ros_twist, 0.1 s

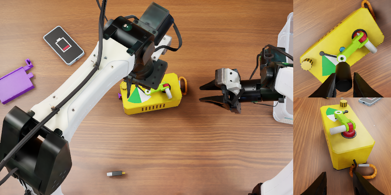R 296 -132 90, 9 90 -42, 100 -9 2, 28. L 311 20 155, 7 -15 -99, -44 -89 10, 17. Camera 19 35 906, 31 -2 -95, -1 -100 1

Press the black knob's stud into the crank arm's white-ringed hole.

right_twist: {linear: {x: 0.005, y: -0.003, z: 0.000}, angular: {x: -0.01, y: -0.03, z: 0.00}}
right_gripper: {position: 0.028}
left_twist: {linear: {x: 0.001, y: -0.005, z: -0.008}, angular: {x: 0.03, y: 0.01, z: -0.01}}
left_gripper: {position: 0.000}
